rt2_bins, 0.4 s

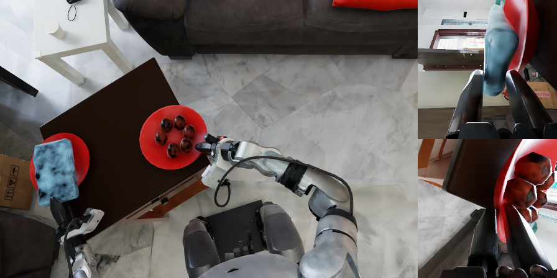R 327 6 800, 43 61 -66, 42 51 75, 7. L 306 395 821, 97 22 -4, -4 0 -100, 25. Camera 137 -56 1615, 24 4 -97, -30 -95 -12

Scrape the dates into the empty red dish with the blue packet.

0 125 148 118 118 128 132 255 128 127 122 129 134 128 255
